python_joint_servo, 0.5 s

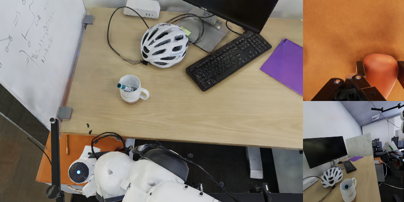R joints 59 99 -7 -61 -39 170 67, 369 517 -205, 29 7 -96, -49 87 -8, 45. Camera 101 256 965, 46 -1 -89, -2 -100 1
arm.servo_j([1.022, 1.732, -0.121, -1.063, -0.677, 2.970, 1.166])
arm.gripper.move(0.045)

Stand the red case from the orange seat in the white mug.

arm.servo_j([1.052, 1.610, -0.157, -1.234, -0.696, 3.026, 1.213])
arm.gripper.move(0.005)
